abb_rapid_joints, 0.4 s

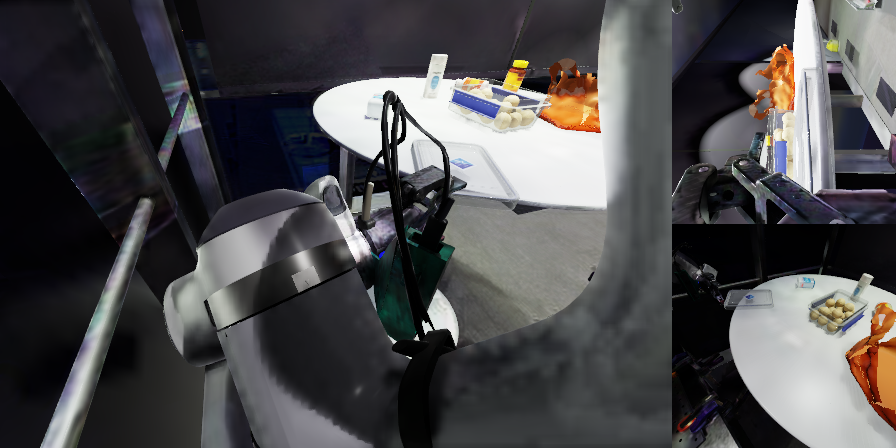R joints 57 64 -10 -74 -41 64 57, 463 214 8, 0 -100 -1, 0 1 -100, 88. Camera 300 522 226, 63 -44 -64, -54 -84 4
MoveAbsJ [56.6,64.1,-10.0,-74.3,-41.1,64.0,56.5], vmax, fine, tool0;
g_MoveTo 87.6;

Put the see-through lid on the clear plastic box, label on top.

MoveAbsJ [56.6,63.2,-10.1,-75.5,-41.3,64.5,56.7], vmax, fine, tool0;
g_MoveTo 85.0;
